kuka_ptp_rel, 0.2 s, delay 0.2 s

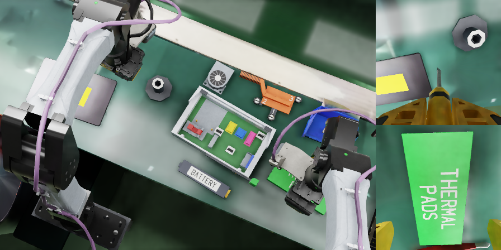R joints 6 92 57 -55 0 -73, 264 -202 61, 0 1 -100, 98 -18 -1, 82. L joints 5 102 87 -76 0 13, 323 257 145, 0 0 -100, -14 -99 0, 19. Camera 57 -7 1064, 22 9 -97, 39 -92 0

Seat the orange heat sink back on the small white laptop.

R: PTP_REL {A1 0.23, A2 -0.71, A3 2.55, A4 -3.58, A5 0.17, A6 0.21}
R: GRIP(82.2)
L: GRIP(5.0)
